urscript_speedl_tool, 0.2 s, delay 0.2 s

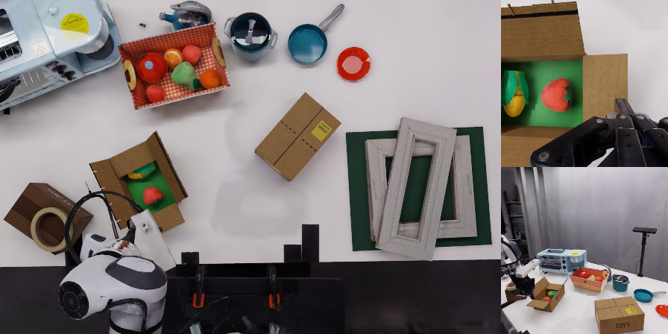R -219 1036 -105, 21 95 25, 44 13 -89, 0. Camera 1165, 2 100 6, 100 -2 0

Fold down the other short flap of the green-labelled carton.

speedl(in_tool([-0.020, 0.067, 0.089, 0.09, 0.15, 0.00]), a=5)
rq_move(255)
